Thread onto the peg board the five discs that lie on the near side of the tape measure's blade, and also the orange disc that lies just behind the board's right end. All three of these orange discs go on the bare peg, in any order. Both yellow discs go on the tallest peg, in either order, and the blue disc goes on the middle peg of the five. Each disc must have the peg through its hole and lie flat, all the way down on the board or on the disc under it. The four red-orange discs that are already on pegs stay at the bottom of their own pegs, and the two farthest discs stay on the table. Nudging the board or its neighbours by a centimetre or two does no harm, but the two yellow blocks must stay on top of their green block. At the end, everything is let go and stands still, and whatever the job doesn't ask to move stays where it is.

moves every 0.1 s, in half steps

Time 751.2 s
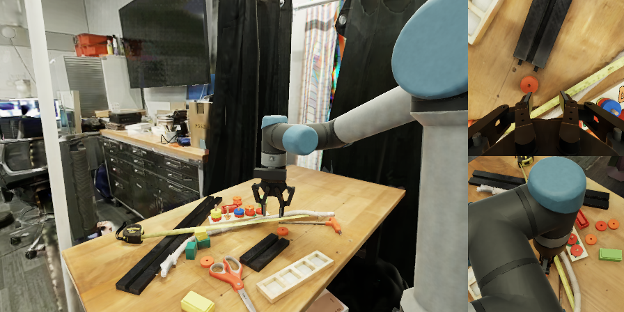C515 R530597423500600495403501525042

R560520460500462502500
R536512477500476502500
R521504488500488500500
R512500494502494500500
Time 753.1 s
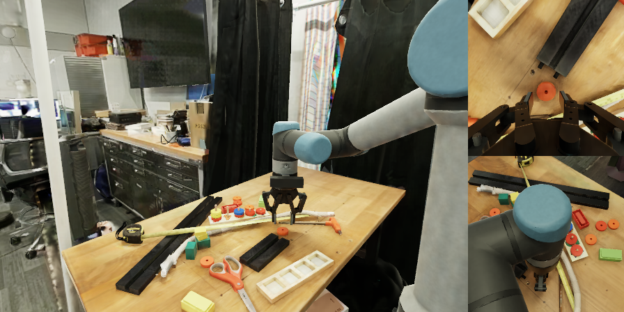C515 R536601420499600496401500512042

R500546500
R500540500
R500534500
R500526500
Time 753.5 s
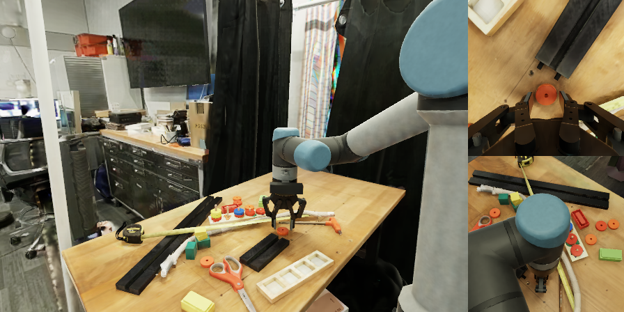C515 R536606420499600496401500512042

R500520500
R500514500
R500510498
R500508498
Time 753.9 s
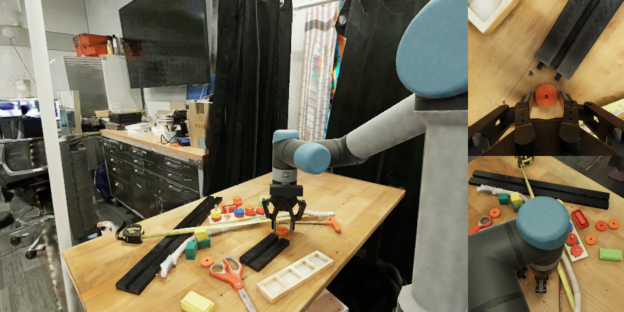C515 R536607420499600496401500512042

R500506498
R498506500
R498504500
hold
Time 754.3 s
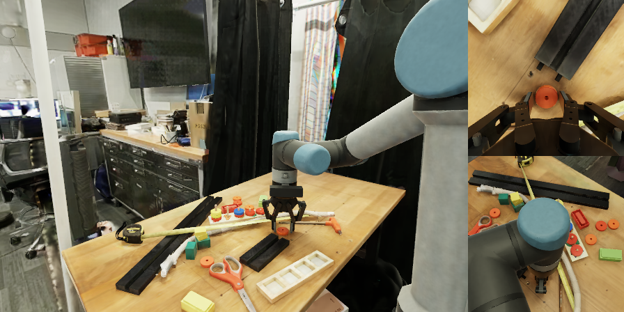C515 R537608420500600495401500512042

hold
hold
hold
hold
R500496500500500500460
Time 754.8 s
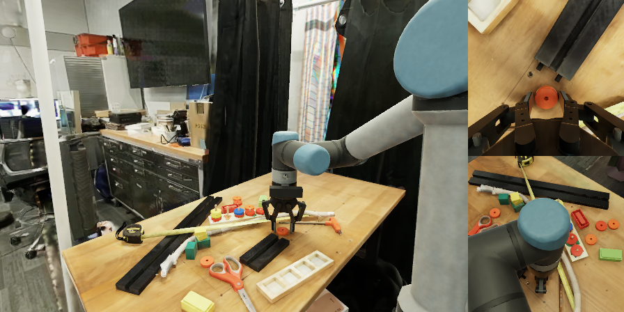C515 R536608419500600495401500512042

R500496500500500500460
R500498500500500500460
hold
R500496500500500500467
